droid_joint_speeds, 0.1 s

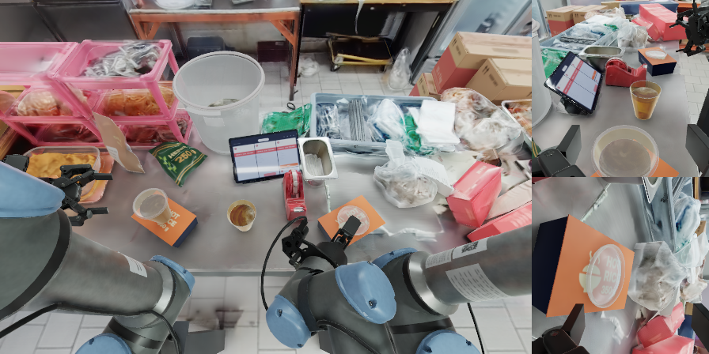R joints 8 -70 -142 -110 55 65, 273 -193 149, 66 -56 -50, 38 -32 86, 88. L joints -24 -91 -113 -131 56 164, 341 380 248, 20 -91 -35, -98 -22 0, 87. Camera 74 6 744, 52 1 -85, -1 -100 -2

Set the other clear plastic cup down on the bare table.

[0.00, 0.00, 0.00, 0.00, 0.00, 0.00, 0.00, 0.14, 0.01, -0.23, 0.20, -0.07, -0.02, 0.00]
